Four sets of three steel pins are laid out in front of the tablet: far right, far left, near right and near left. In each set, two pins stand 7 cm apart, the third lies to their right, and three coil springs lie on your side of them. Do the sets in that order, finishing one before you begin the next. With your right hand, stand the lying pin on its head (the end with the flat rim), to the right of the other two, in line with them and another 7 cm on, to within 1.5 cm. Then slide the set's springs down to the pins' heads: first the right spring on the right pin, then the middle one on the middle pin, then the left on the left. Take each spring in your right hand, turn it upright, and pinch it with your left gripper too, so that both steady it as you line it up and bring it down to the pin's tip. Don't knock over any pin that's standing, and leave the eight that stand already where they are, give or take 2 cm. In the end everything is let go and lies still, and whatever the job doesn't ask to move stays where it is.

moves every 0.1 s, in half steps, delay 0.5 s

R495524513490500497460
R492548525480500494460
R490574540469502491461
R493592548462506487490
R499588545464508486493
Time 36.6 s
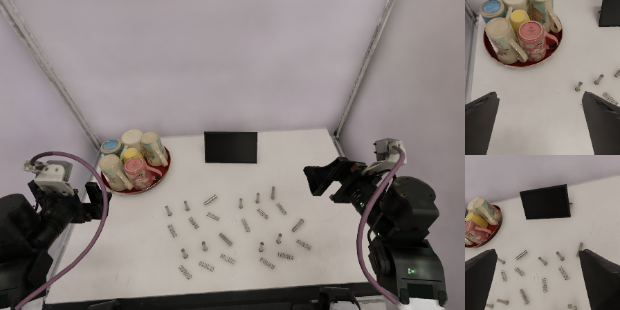C548 R547614343474510596589541520087 L403629339503528596600504496087

R501586541465508484500
R503582538468508483500
R502574535472508485500
R500576534470506484500
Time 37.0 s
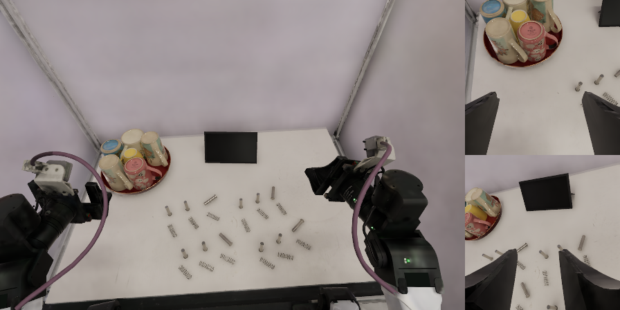C548 R544620347472519594589543518042 L403629339503528596600504496087

R499578536470506484500
R500572534472504485500
R498572535472504485500
R497570537470504484500
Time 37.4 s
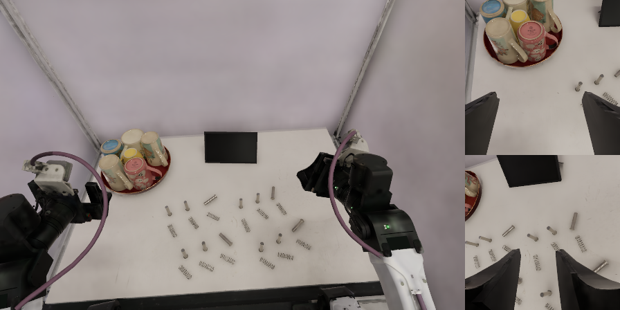C548 R543634354475539588591541508038 L403629339503528596600504496087

R498562535473504486500
R497558537473504486500
R498552539475504487500
R496542538480504487500
